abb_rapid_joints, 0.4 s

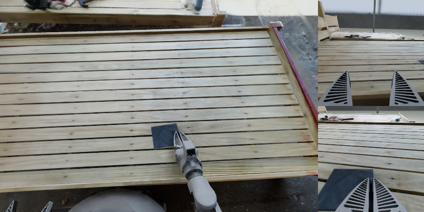R joints -54 -26 8 -114 23 -60 10, 618 -316 21, 77 14 -62, 17 -99 -1, 8. L joints 127 -3 -7 -164 -6 17 -7, 341 243 161, 93 -3 -36, -3 -100 2, 119. Camera 477 -211 790, 36 -1 -93, -1 -100 1
T_ROB_R: MoveAbsJ [-53.7,-26.3,8.5,-114.5,22.5,-59.8,10.2], vmax, fine, tool0;
T_ROB_R: g_MoveTo 8.1;
T_ROB_L: MoveAbsJ [127.4,-2.5,-7.3,-163.7,-5.7,17.3,-6.6], vmax, fine, tool0;
T_ROB_L: g_MoveTo 118.8;

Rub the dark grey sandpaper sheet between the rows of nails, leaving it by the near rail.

T_ROB_R: MoveAbsJ [-50.4,-32.8,10.3,-104.5,23.2,-54.6,16.4], vmax, fine, tool0;
T_ROB_R: g_MoveTo 0.0;
